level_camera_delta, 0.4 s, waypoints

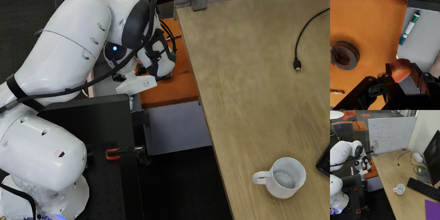R -112 1281 823, 9 94 33, -94 19 -28, 36. Camera 1121, 0 88 47, 100 0 0

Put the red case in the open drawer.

R499508482489454493464
